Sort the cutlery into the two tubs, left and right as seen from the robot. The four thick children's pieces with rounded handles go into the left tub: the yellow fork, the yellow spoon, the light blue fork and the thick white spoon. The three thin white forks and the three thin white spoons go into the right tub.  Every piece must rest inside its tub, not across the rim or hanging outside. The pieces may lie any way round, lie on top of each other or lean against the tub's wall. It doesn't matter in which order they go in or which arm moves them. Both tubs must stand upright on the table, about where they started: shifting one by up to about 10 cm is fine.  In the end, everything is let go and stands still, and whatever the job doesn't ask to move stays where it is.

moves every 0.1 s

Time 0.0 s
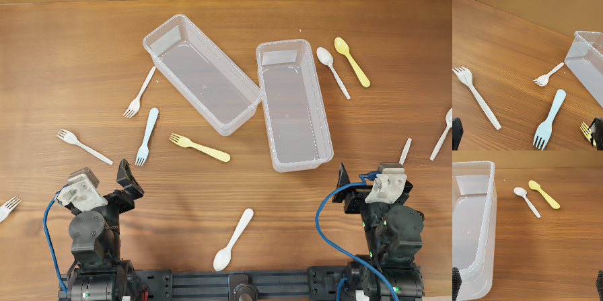C572 R576694305501535594600499499093 L441693301479531593591473530093

R491500496496501502492 L489500496494501503491
R482501491491501504492 L478501492489503505491
R476496487488505506489 L471497489484507508486
R480484488490511507492 L477490491484515509491
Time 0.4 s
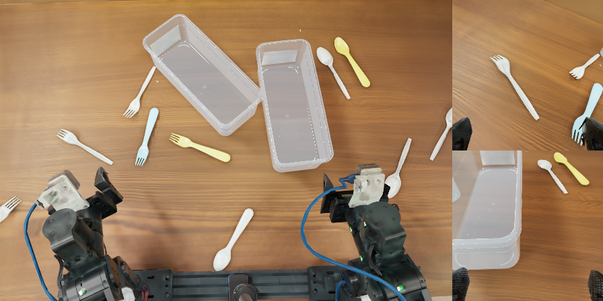C572 R565699300491551586599500510080 L428697296469546584588480543078

R484481489491517508488 L482488494484522510487
R487481490491521509492 L482488495484525511491
R484481492492522511489 L480487496484526513487
R480479494492522514492 L476486497485525515491
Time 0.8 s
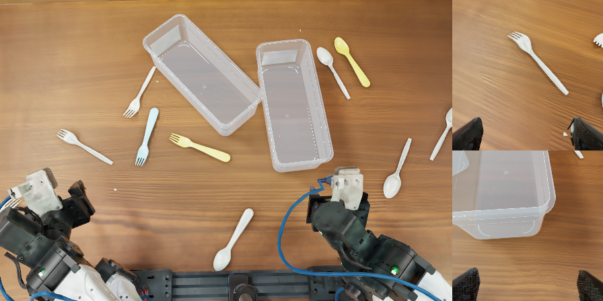C572 R557699293498568573600500504065 L419698291480565573594491534061

R475481494491521515488 L471486496485524515488
R470483492490520516492 L467488494484522515492
R466486491489518516489 L464490493484521515488
R464488490487517516492 L463491492483520514491
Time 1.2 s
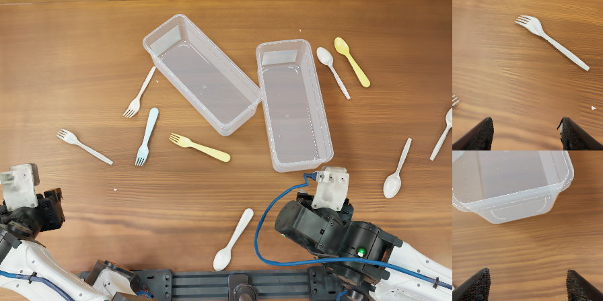C572 R548698289504579561599504489050 L410696288489577562599501516046

R462490488485516515489 L461493489482519513488
R460492485483515514492 L459495488481518513492
R459496484483514513492 L458499486480518512491
R459498483482513512495 L458500486480518511494
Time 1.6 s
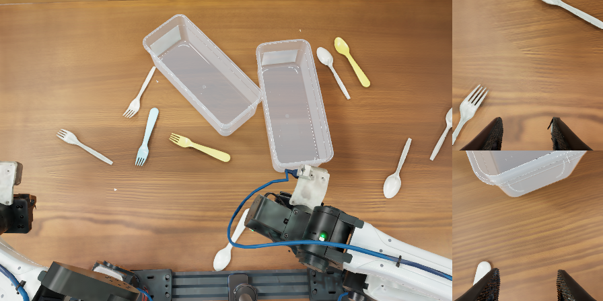C572 R537698285505589544597507475038 L399696284494588547600508498033

R460501482481513511500 L457503484479518509500
R460503481481512510500 L457506483479518507500
R460506481481512508500 L457508482479518506500
R461507481481511507500 L457511482479518505500
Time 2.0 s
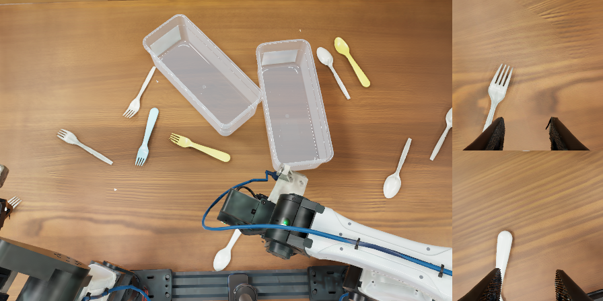C572 R526701279504597525593506464037 L387699280498596528597508479032

R463508482483511506500 L459512483481517504500
R467507483485509506500 L463512484483515503500
R472505486488508505500 L469511485486513502500
R479500491492506505500 L479506489490509502500
